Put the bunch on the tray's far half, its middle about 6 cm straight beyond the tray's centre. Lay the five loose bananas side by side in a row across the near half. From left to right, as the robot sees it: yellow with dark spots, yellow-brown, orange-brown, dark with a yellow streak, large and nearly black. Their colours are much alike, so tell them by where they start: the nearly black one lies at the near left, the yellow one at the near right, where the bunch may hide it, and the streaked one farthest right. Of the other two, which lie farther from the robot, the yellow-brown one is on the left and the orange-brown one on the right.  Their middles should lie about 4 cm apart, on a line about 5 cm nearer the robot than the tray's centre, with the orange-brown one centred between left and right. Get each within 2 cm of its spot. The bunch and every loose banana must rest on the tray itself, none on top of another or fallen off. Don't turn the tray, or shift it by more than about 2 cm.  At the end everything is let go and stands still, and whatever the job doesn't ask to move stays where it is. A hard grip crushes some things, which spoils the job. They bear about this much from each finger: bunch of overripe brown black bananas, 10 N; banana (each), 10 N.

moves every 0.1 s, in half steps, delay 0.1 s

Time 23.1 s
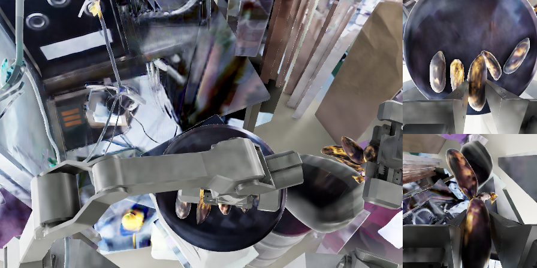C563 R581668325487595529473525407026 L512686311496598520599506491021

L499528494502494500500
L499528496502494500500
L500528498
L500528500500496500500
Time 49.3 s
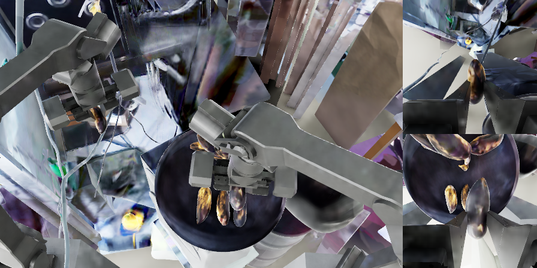C563 R518674312497600503599503489025 L444675351495600504588503548017

hold
R506508499500498500500
R512516499
R518522498500496502500
R519522495
R518522496
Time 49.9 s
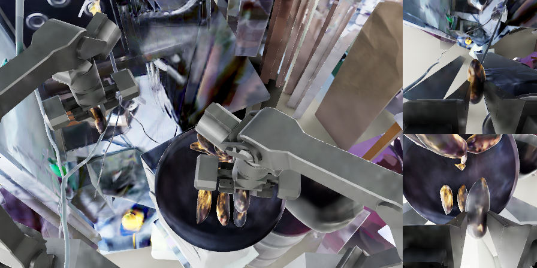C563 R521677311496600503599504490025 L444675351495600504588503548017

R518522496
R518520496500498500500
R518520496
R518522498
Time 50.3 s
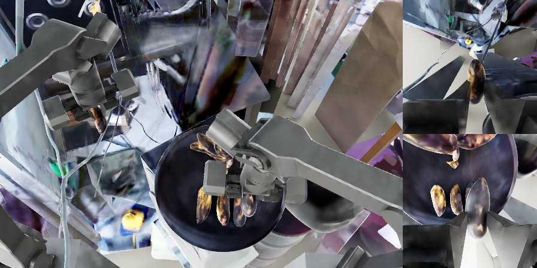C563 R524681310496600503600504491025 L444675351495600504588503548017

R518522496500498500500
R518522496
R516520496
R518522496500498500500
